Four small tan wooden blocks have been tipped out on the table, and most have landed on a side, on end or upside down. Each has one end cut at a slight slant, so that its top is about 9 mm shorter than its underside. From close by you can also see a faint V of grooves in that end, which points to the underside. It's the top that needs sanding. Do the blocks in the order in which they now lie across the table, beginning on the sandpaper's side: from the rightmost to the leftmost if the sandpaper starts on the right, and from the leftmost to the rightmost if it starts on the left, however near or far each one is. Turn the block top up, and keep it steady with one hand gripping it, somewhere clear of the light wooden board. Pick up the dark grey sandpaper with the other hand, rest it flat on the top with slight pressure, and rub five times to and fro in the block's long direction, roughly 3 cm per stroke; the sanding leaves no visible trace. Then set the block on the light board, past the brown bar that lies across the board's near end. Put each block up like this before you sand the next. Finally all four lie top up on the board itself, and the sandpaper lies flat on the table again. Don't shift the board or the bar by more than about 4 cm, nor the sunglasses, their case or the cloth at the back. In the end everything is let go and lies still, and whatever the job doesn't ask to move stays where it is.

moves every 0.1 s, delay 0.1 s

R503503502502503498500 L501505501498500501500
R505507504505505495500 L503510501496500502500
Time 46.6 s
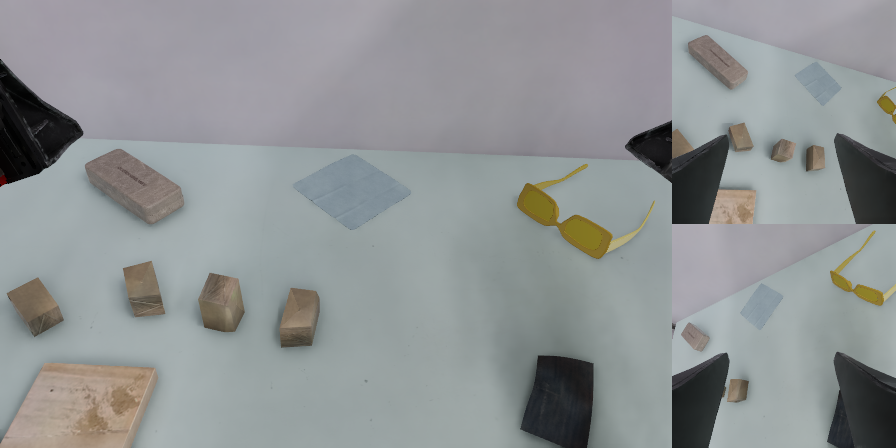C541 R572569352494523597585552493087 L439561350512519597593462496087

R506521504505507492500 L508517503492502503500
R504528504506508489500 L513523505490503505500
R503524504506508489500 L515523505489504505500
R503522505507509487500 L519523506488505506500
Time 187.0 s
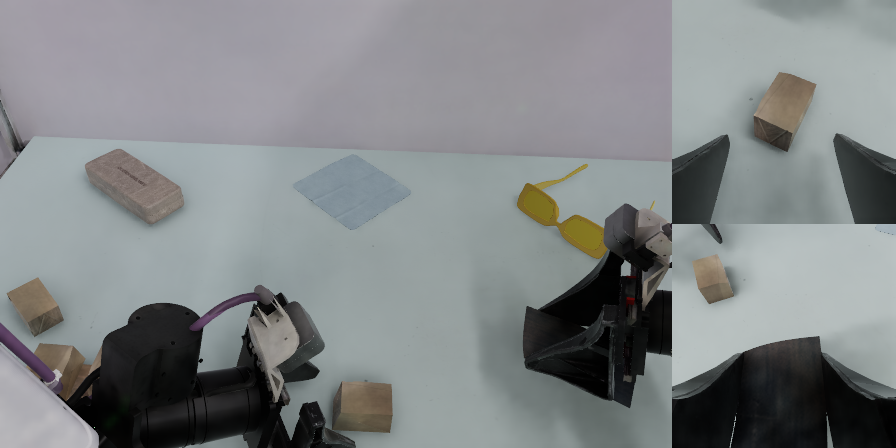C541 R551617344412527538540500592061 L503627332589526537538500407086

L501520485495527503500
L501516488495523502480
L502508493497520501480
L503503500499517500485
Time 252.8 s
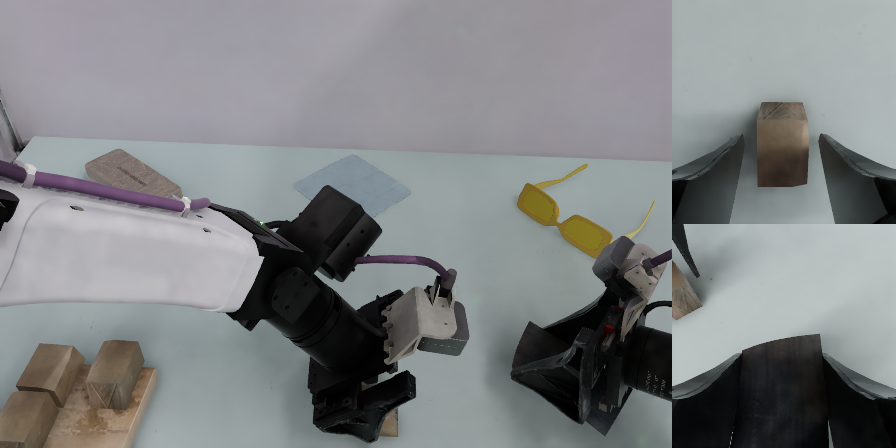C541 R551624345424526559562502579061 L515632333565576497497499400061

hold
hold
hold
hold
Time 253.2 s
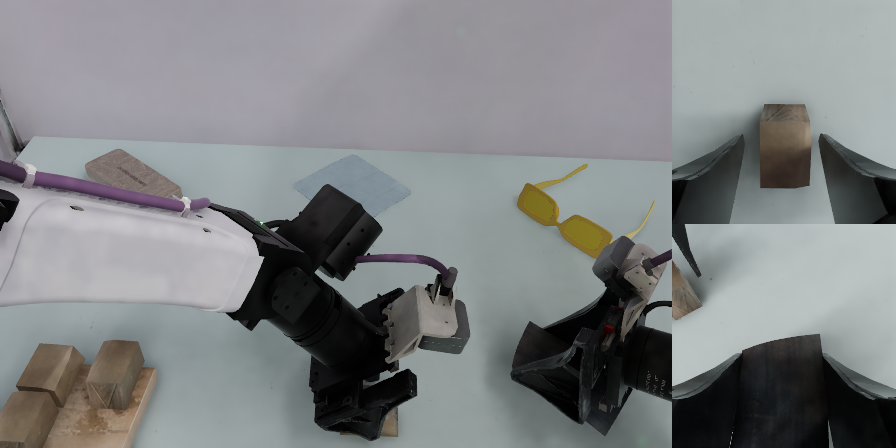C541 R551624345424526559562502579061 L515631334565576498497499400061

R500504500 L502500498
R500508500 L504501498500501500500
R500520500 L505501498
R500529500 L505501499
R500529500 L504500500
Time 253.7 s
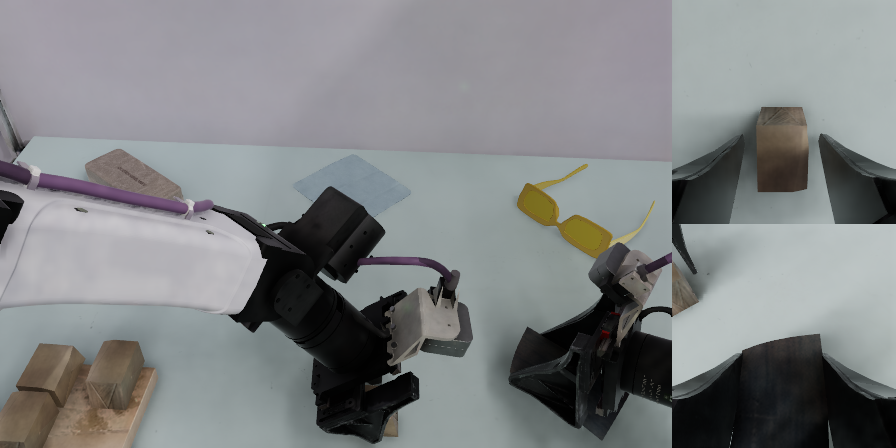C541 R551628345424527559562503579061 L516632333565576497496499400061

R500522501 L502499501
R500507504506500499490 L501499501
R500502504505500499490
hold
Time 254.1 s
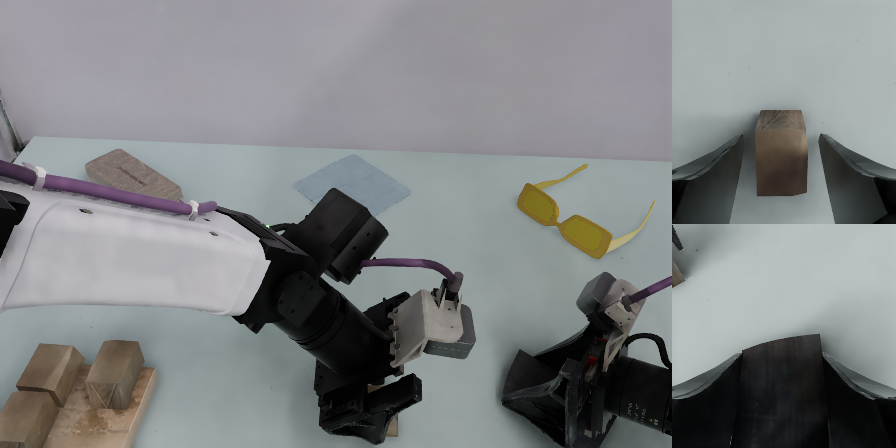C541 R551636344424527559562503579061 L517632333565576497496499400061

hold
hold
hold
L500500500500500500460
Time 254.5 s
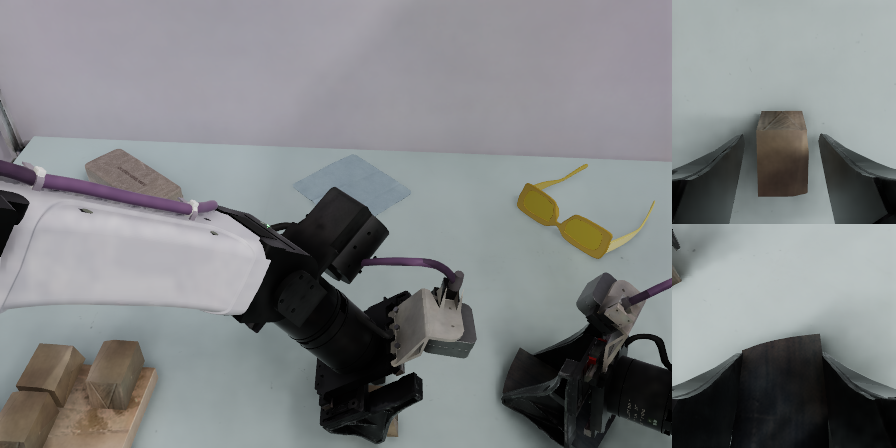C541 R551636345424527559562502578061 L517632333566575497496499400061

L500500501500500501460
L500500501500500500460
L500500500500500501463
L498501499499500501463
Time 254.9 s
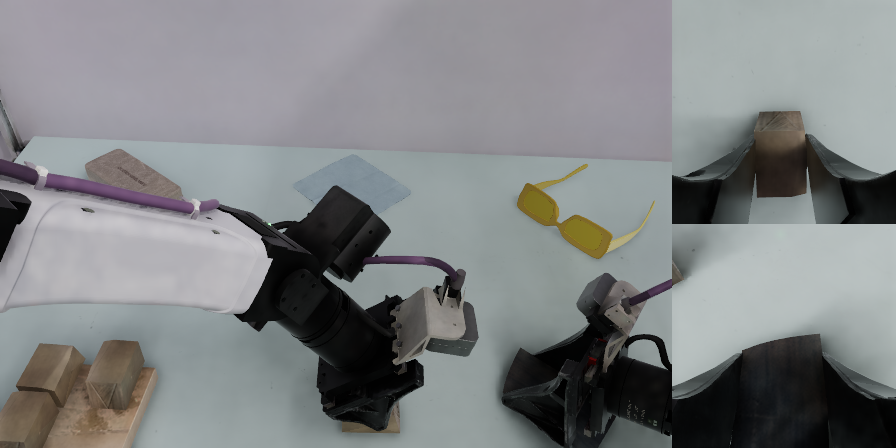C541 R552636345424527560562502578061 L517631333566575497496500400038

L498501499499500501463
L498501499
L498501499
L498501499
L498501499
hold
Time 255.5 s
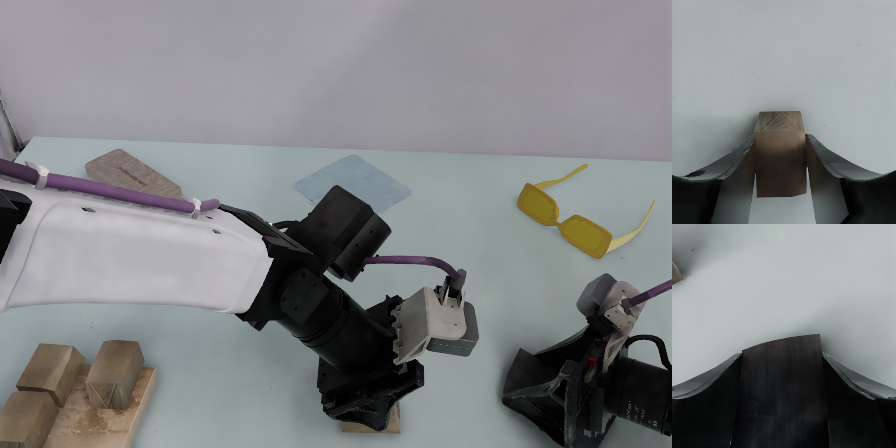C541 R552636345424527560562501578061 L517631333566575497496500400038

hold
L498494500499499501490
L498487501499497501490
L498479505500492499490
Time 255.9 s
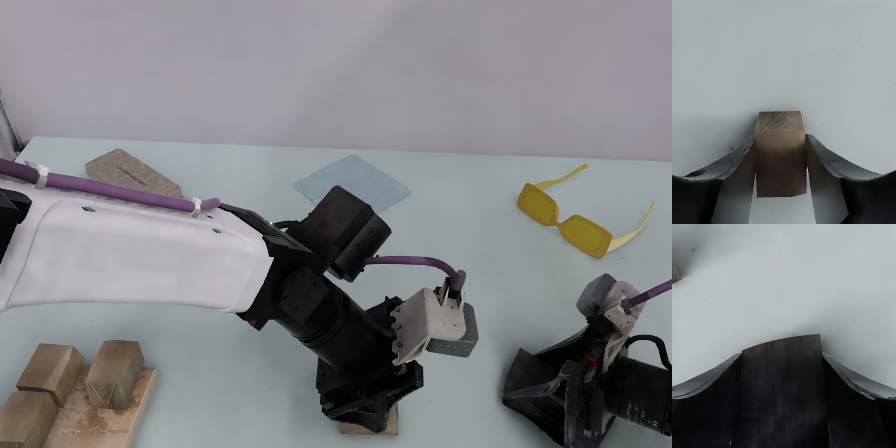C541 R552636345424527560562501578061 L517631333565576496496499400038

L497474509502487498490
L489474506502480498490
L481473505503475497490
L470476500503471497490
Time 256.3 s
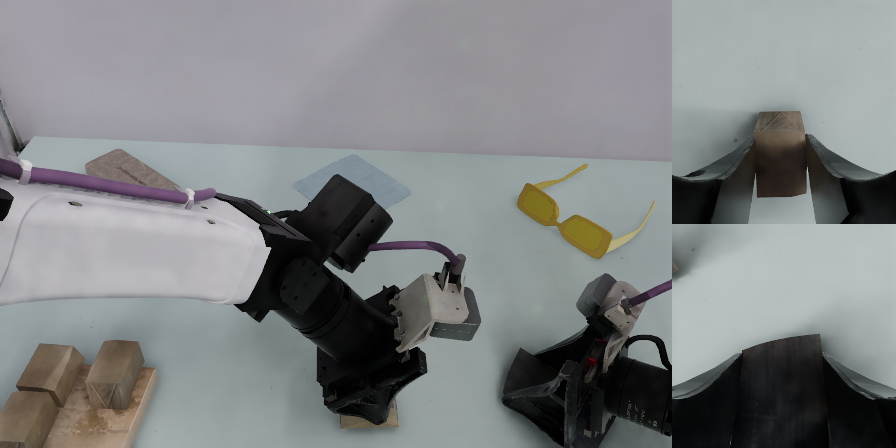C541 R552636345424527560562501578061 L516628334564577501505497400038

L462482499502469497490
L457485500502469497490
L454486502503470497490
L461486506504474497490
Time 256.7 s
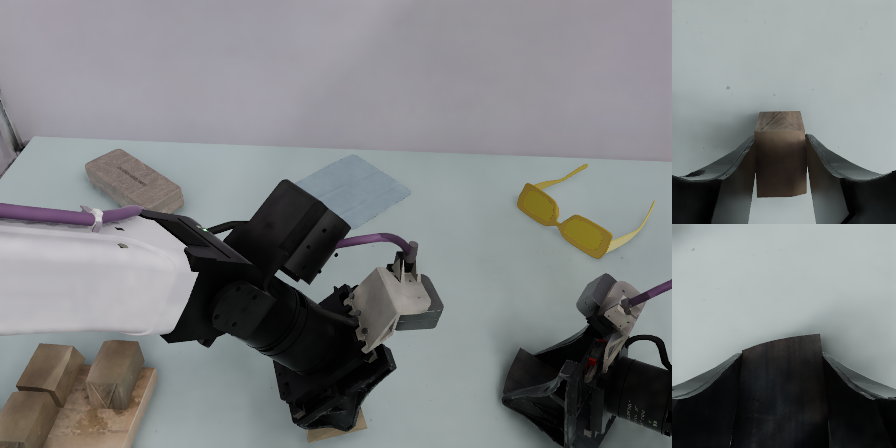C541 R552636345424527560562501578061 L505624330562577515528497404038

L460486506504475497490
L459487505504475498490
L460491503503477498490
L457490502503476498490
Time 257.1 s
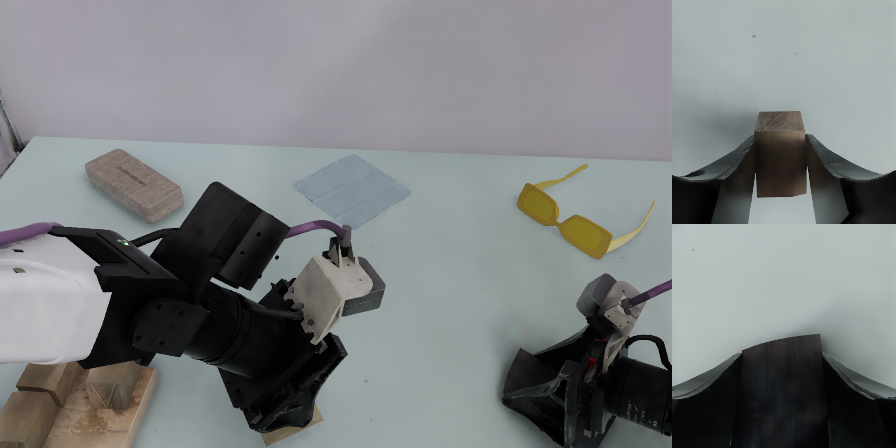C541 R552636345424527560562501578061 L492621330557576530549498413038

L454491500503475499490
L458494498502477500490
L454494497502476500490
L452495495501475500490
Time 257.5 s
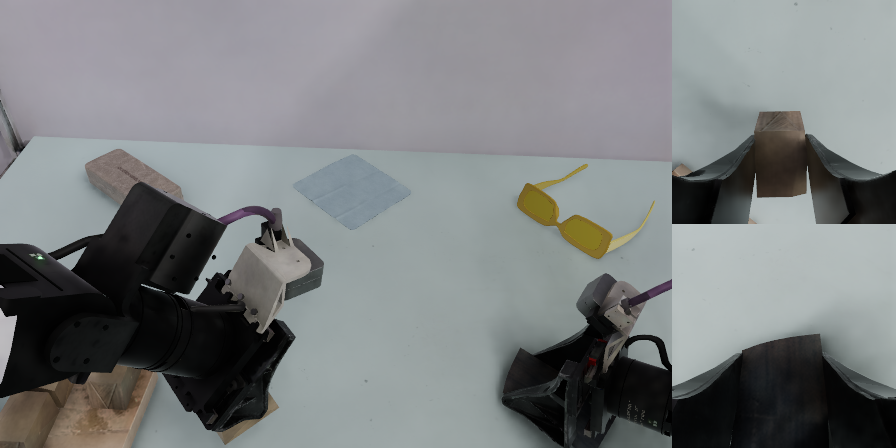C541 R552636345424527560562501578061 L482617330552574542564499423038

L455500494500478501490
L452499494500476501490
L451498493500476501490
L455501493499478501490
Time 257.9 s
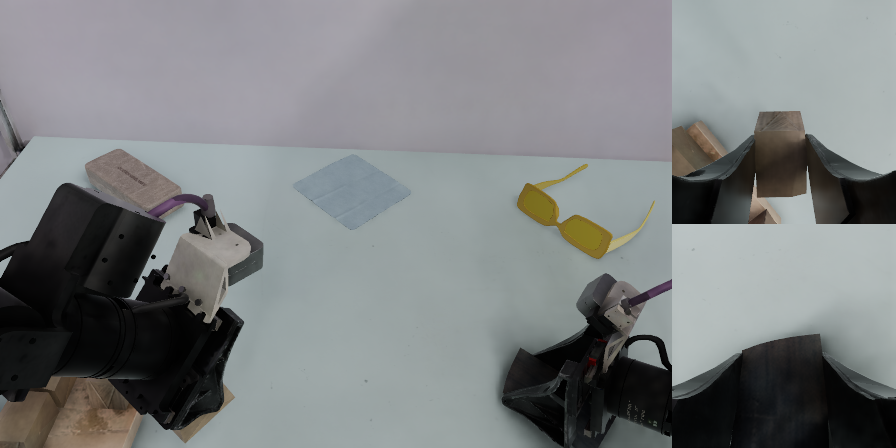C541 R552636345424527560562501578061 L472614330544574551576499435038

L453499493500475501490
L452499494501474501490
L459503494500477501490
L458501496501475501490
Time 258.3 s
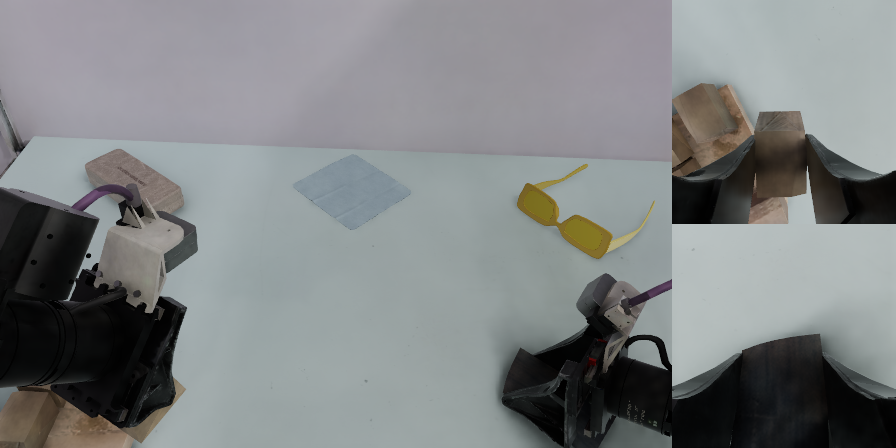C541 R552636345424527560562501578061 L460611329534573560587499451038

L461501497502474500490
L467504497501478500490
L468503498502476500490
L471503499503475500490
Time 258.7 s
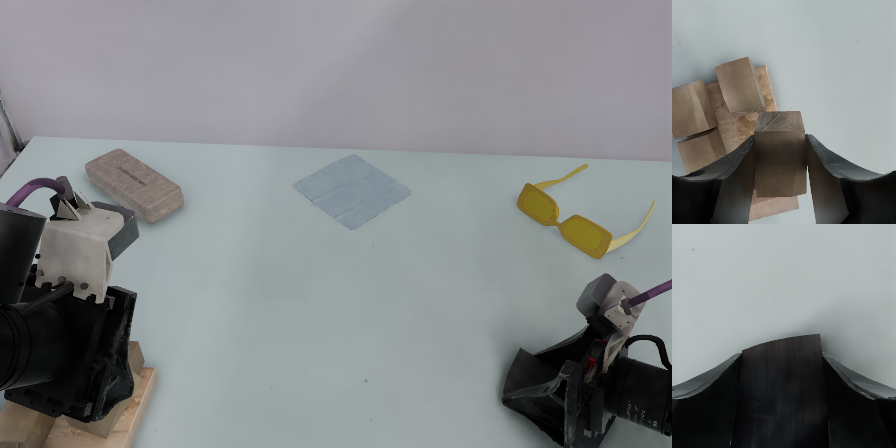C541 R552636345424527560562501578061 L451609329523571566595499468038

L476505499503478500490
L479511497502482501490
L483515496500486501490
L485517496500489501490
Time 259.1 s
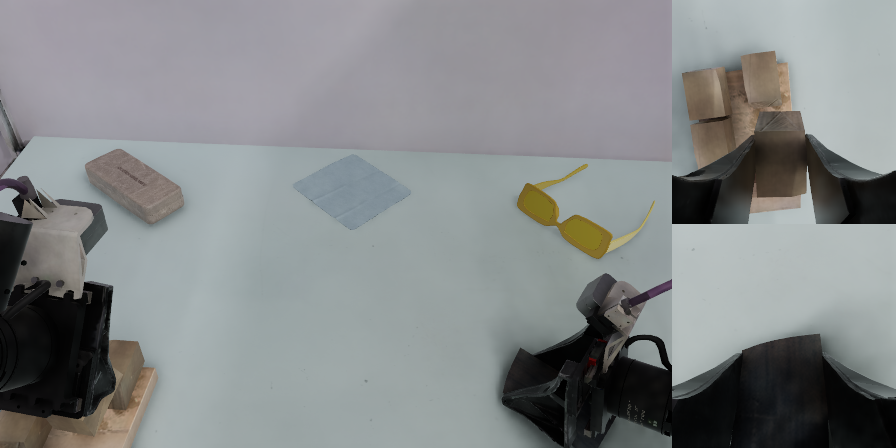C541 R552636345424527560562501578061 L446610328512571570599499484038

L488514497500491501490
L490513499501493501490
L491511502503493501490
L492512502503494501490
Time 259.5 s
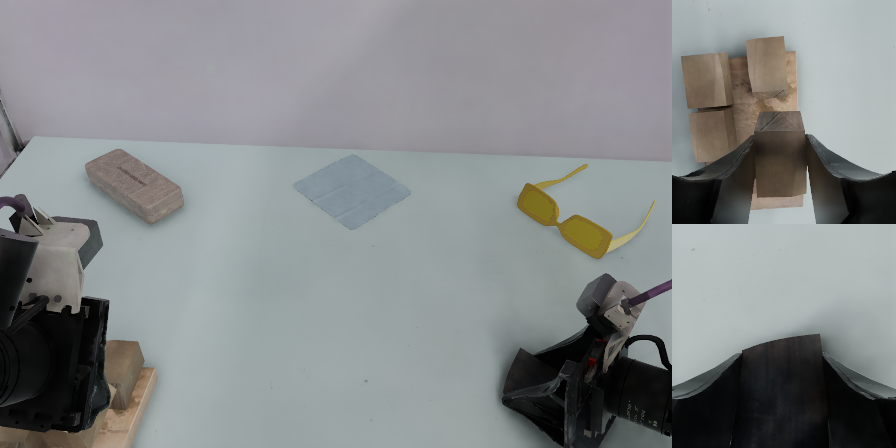C541 R552636345424527560562501578061 L445613327510573568599499486038

L492511504504494501490
L493508505504495500490
L494505506505495500490
L494504506504495500490
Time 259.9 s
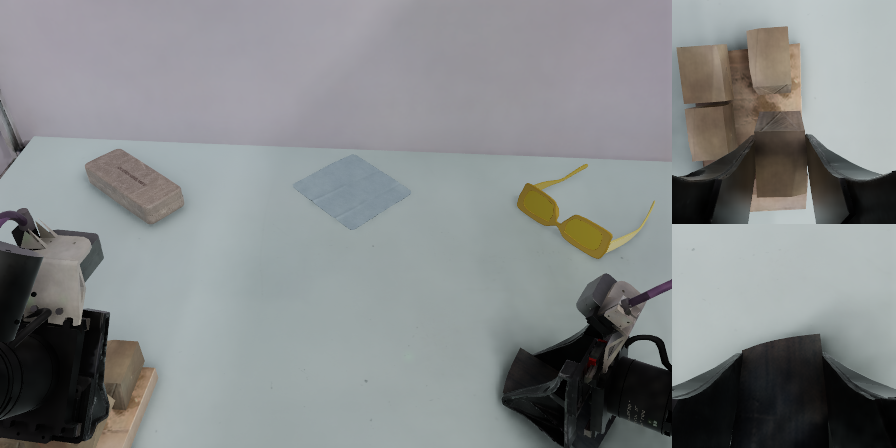C541 R552636345424527560562501578061 L444616326509573568599500487038

L494503506504495500490
L494503505504495500490
L494503505504495500490
L494503505504495500490
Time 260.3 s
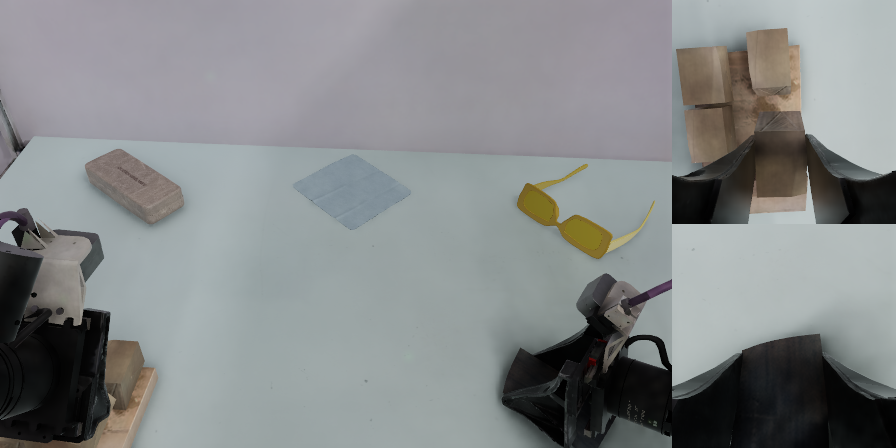C541 R552636345424527560562501578061 L445616326509573568599499487038

L494502504503495500490
L495499504503496500490
L497498503503498500490
L499499502
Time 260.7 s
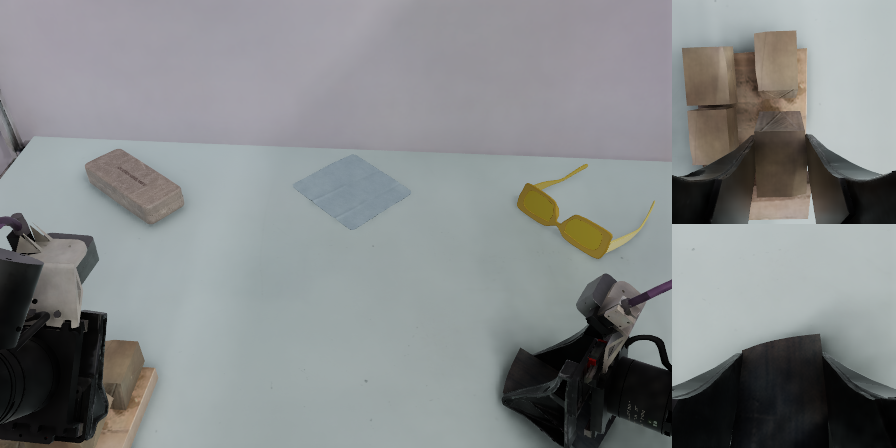C541 R552636345424527560562501578061 L443617327507571570600500491038

hold
hold
hold
hold
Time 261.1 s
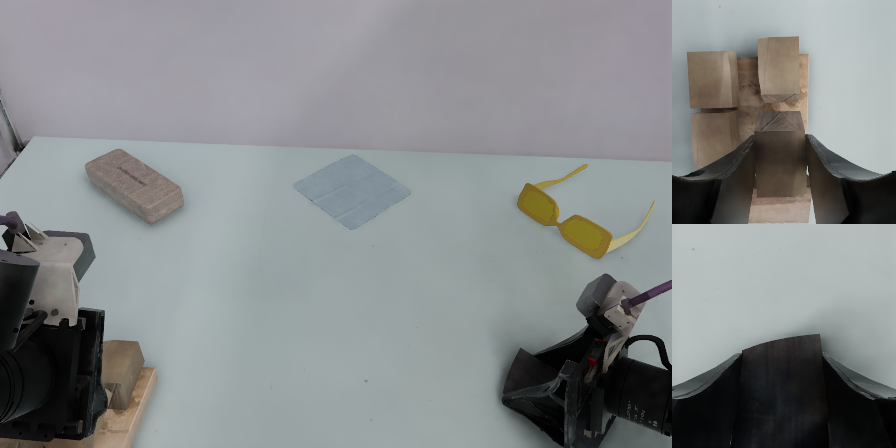C541 R552636345424527560562501578061 L443616328506570571600500492038

hold
L500505500498500501490
L501510500496500501490
L501516500494500502490
L501519500493500503490
L501516500494500502490
L501513500495500502490
